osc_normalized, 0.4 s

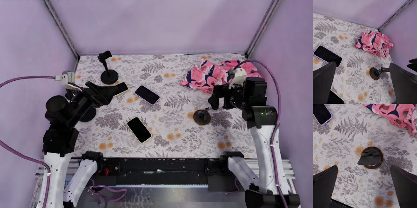R 240 -248 266, 76 34 -56, 31 -94 -15, 86. L 219 202 378, 90 -44 -4, -34 -74 59, 86. Camera -185 -8 955, 50 3 -87, 1 -100 -3

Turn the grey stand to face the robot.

[-0.070, 0.005, -0.282, -0.136, 0.114, 0.035, -1.00, 0.000, 0.000, 0.000, 0.000, 0.000, 0.000, -1.00]
